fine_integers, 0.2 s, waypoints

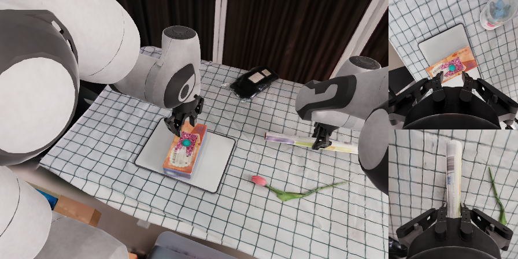R 626 -169 56, -1 0 -100, -97 -22 1, 30. L 448 227 143, 0 -1 -100, 93 -38 0, 50. Camera -3 0 795, 55 24 -80, 40 -92 -1
62566,-16943,5586,24516,-19532,-29,3038,44787,22679,14341,26028,17502,-40,4991

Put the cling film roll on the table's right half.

62141,-17324,6035,24916,-19053,1,3,44822,22666,14400,26155,17414,-74,4993
